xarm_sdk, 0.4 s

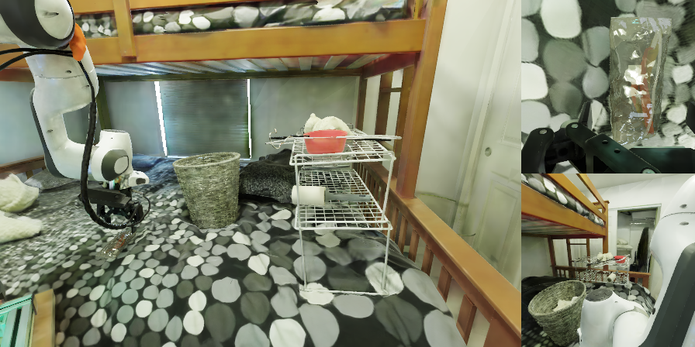R 304 427 70, -9 11 -99, -73 66 14, 88. Camera 226 -487 511, 57 77 -30, 80 -60 -1
arm.set_servo_cartesian([303.6, 426.6, 69.7, 172.0, 1.2, -132.3])
arm.set_gripper_position(850)

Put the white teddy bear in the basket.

arm.set_servo_cartesian([343.5, 382.7, 184.4, 176.7, 3.8, -128.0])
